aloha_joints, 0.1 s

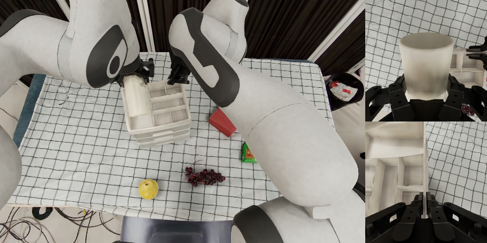R joints 11 39 8 -72 27 109 -144, 673 67 242, -15 48 -86, 96 30 0, 5. L joints 12 6 -21 -106 6 116 -72, 603 168 326, 9 4 -100, 26 -97 -1, 58. Camera 281 -10 861, 36 4 -93, 9 -100 -1
[0.208, 0.110, -0.375, -1.853, 0.102, 2.033, -1.250, 0.68, 0.197, 0.678, 0.137, -1.259, 0.469, 1.898, -2.517, 0.06]

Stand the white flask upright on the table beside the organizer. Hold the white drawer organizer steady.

[0.212, 0.078, -0.378, -1.867, 0.077, 2.029, -1.214, 0.21, 0.197, 0.678, 0.137, -1.259, 0.469, 1.898, -2.517, 0.00]
